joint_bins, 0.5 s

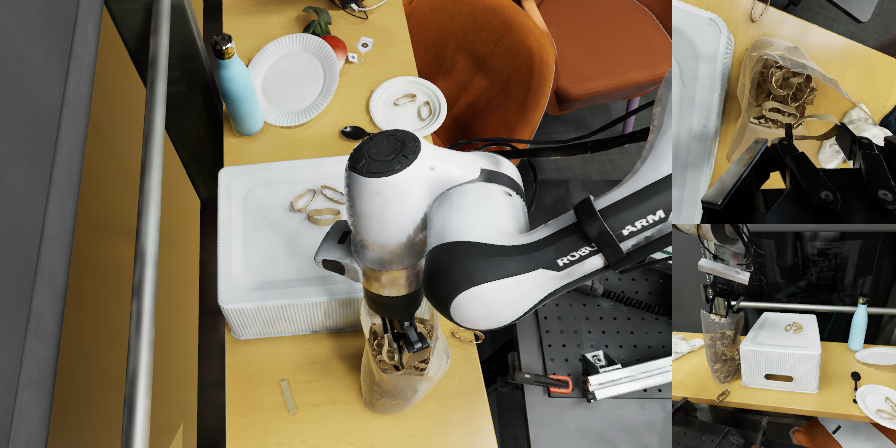R joints 0 17 8 -111 17 122 -27, 572 142 235, -13 28 -95, -41 86 31, 50. Camera 640 332 985, 4 -44 -90, -100 -6 -1

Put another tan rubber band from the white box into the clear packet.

128 136 129 124 129 139 126 27
